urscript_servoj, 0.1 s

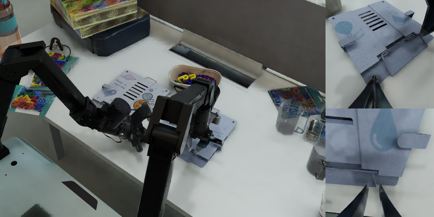R joints 16 118 93 -64 -2 6, 375 -190 37, -2 3 -100, 16 -99 -3, 20. L joints -47 115 54 25 -12 -7, 350 -44 15, 67 -45 -59, -56 -83 -1, 0. Camera -370 -648 1054, 57 44 -70, 62 -79 1
servoj([0.2762, 2.0549, 1.6226, -1.1228, -0.0301, 0.1096]) # right
rq_move(197) # right
servoj([-0.8177, 2.0051, 0.9388, 0.4371, -0.2138, -0.1233]) # left
rq_move(255) # left

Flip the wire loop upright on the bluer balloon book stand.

servoj([0.2702, 2.1557, 1.7018, -1.2062, -0.0468, 0.1027]) # right
servoj([-0.8161, 2.0490, 0.9262, 0.5093, -0.2052, -0.1141]) # left
